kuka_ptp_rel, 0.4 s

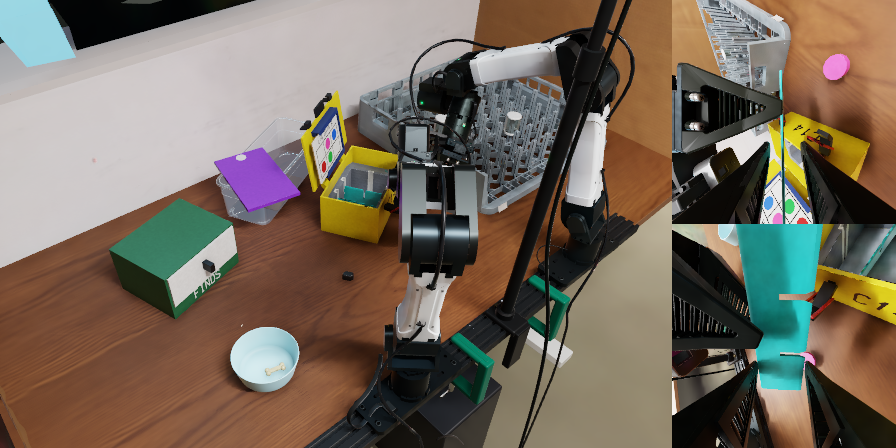R joints 13 102 77 -74 -40 -48, 263 -87 144, -25 60 -76, 76 -37 -54, 45. L joints -43 78 44 -6 12 107, 267 -37 159, 43 -66 -62, -20 60 -78, 30. Camera -356 698 881, 58 -48 -66, -63 -77 0

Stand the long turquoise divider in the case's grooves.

R: GRIP(34.2)
L: PTP_REL {A1 -0.23, A2 0.00, A3 0.03, A4 -0.05, A5 -0.22, A6 -0.13}
L: GRIP(30.4)
